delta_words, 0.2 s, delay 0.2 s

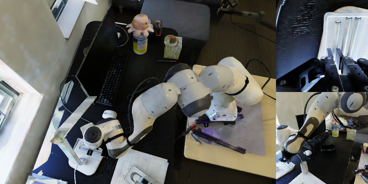R -256 1067 201, -21 98 6, -24 1 -97, 11. Camera 1102, 1 89 46, 100 -1 0

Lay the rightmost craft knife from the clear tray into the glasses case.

R left 6 down 10 near 2 tipleft 1 open 1
